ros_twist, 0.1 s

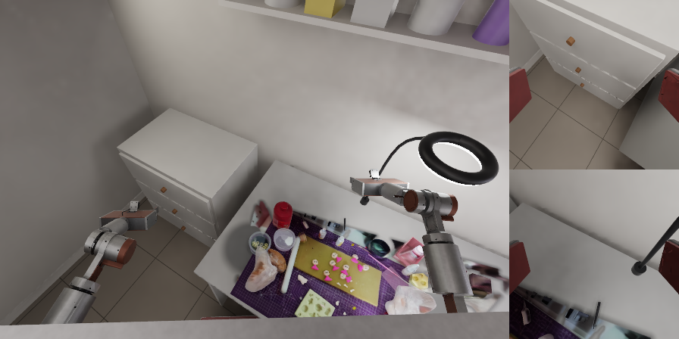R 622 -434 300, 74 -1 -67, -2 -100 -1, 84. L 549 416 236, 72 0 -69, -1 -100 -1, 84. Base. Camera 63 -2 1053, 64 -1 -77, -2 -100 -1

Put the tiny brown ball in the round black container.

right_twist: {linear: {x: 0.000, y: 0.000, z: 0.000}, angular: {x: 0.00, y: 0.00, z: 0.00}}
right_gripper: {position: 0.084}
left_twist: {linear: {x: 0.000, y: 0.000, z: 0.000}, angular: {x: 0.00, y: 0.00, z: 0.00}}
left_gripper: {position: 0.084}
cmd_vel: {linear: {x: 0.010, y: -0.002}, angular: {z: 0.02}}
